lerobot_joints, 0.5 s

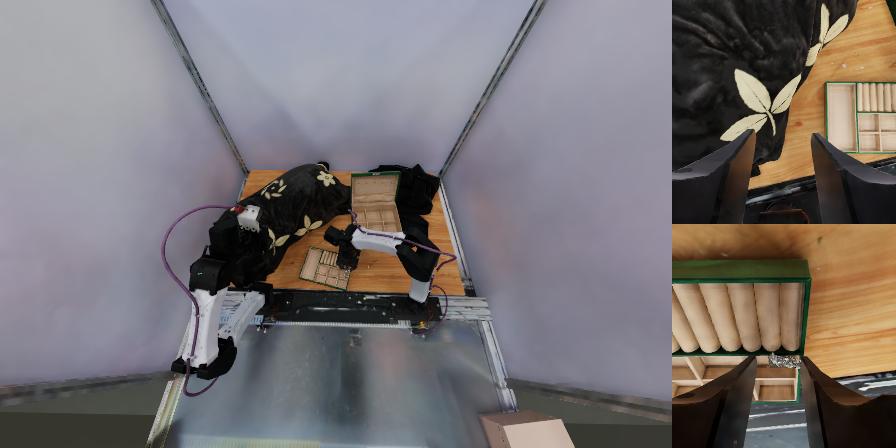R joints 58 105 70 -54 5 72, 150 -25 41, 7 -2 -100, -24 -97 0, 37. L joints -10 35 66 -65 4 2, 162 268 288, 80 -20 -56, -23 -97 1, 45. Camera -174 -5 949, 51 3 -86, 3 -100 -2
{"right_j1.pos": 58.0, "right_j2.pos": 104.6, "right_j3.pos": 70.3, "right_j4.pos": -54.3, "right_j5.pos": 4.6, "right_j6.pos": 71.8, "right_grip.pos": 43, "left_j1.pos": -9.5, "left_j2.pos": 34.5, "left_j3.pos": 66.1, "left_j4.pos": -65.1, "left_j5.pos": 4.3, "left_j6.pos": 1.7, "left_grip.pos": 52}

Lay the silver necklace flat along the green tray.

{"right_j1.pos": 58.0, "right_j2.pos": 104.7, "right_j3.pos": 69.9, "right_j4.pos": -54.3, "right_j5.pos": 3.9, "right_j6.pos": 71.3, "right_grip.pos": 45, "left_j1.pos": -9.5, "left_j2.pos": 34.5, "left_j3.pos": 66.1, "left_j4.pos": -65.1, "left_j5.pos": 4.3, "left_j6.pos": 1.7, "left_grip.pos": 52}
